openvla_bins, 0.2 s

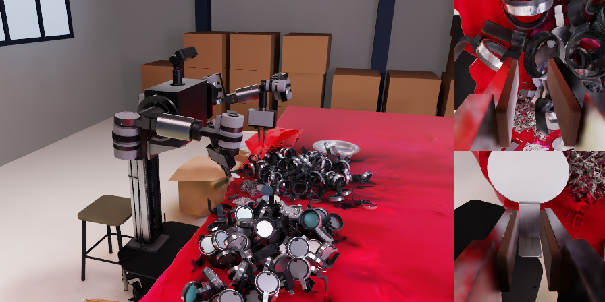R 6 113 1950, 27 74 61, 64 33 -69, 13. L 180 -54 2077, 0 94 34, 94 12 -32, 17. Camera 856, 0 -94 -34

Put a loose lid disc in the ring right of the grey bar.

127 136 108 125 165 161 26 128 128 128 128 128 128 61
